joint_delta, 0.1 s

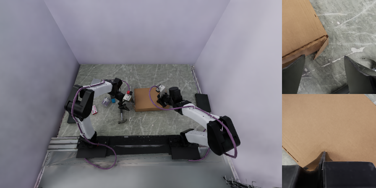R joints 21 72 30 1 -21 -19, 280 -146 83, 54 59 -60, 75 -66 2, 0. L joints -24 107 67 -49 58 92, 248 59 72, -34 -78 -52, -91 41 -3, 71. Camera -124 5 855, 52 -3 -86, -2 -100 2

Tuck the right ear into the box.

R498516494509488494500 L491528481533496483501
